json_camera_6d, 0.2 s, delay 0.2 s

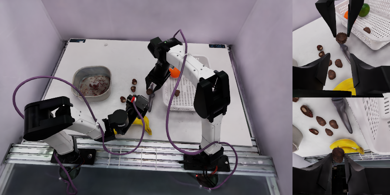R 25 -43 820, -19 49 85, 82 56 -14, 30. L -16 11 805, 52 -71 47, 83 56 -8, 49. Camera 821, -1 -52 -85
{"right": {"position": [0.025, -0.043, 0.820], "rotation": [0.543, -0.670, 0.506, 0.819, 0.556, -0.142], "gripper": 0.030}, "left": {"position": [-0.016, 0.011, 0.805], "rotation": [0.209, -0.433, -0.877, 0.826, 0.558, -0.078], "gripper": 0.049}}

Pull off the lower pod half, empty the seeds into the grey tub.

{"right": {"position": [0.019, -0.039, 0.826], "rotation": [0.522, -0.679, 0.517, 0.830, 0.545, -0.121], "gripper": 0.025}, "left": {"position": [-0.013, 0.005, 0.801], "rotation": [0.186, -0.425, -0.886, 0.828, 0.553, -0.092], "gripper": 0.050}}
